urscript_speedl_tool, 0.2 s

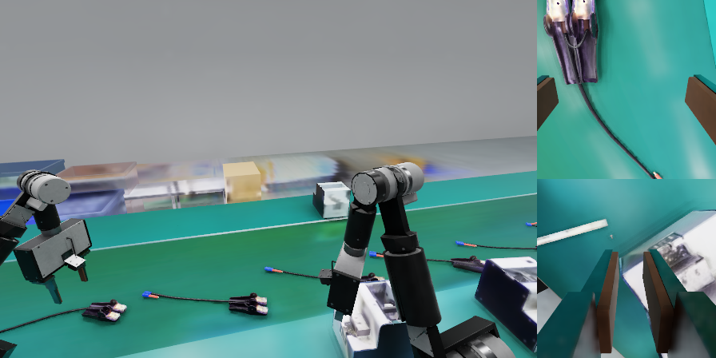R 143 447 414, -5 99 9, 45 -6 89, 12. L -524 480 533, 0 100 0, -17 0 -99, 70. Base. Camera 626, -1 34 94, 100 2 0

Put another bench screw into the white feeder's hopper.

speedl(in_tool([0.002, -0.003, 0.026, 0.02, 0.00, -0.08]), a=5) # right
rq_move(214) # right
speedl(in_tool([0.000, 0.000, 0.000, 0.00, 0.00, 0.00]), a=5) # left
rq_move(16) # left
set_base([0.000, 0.000, 0.00])
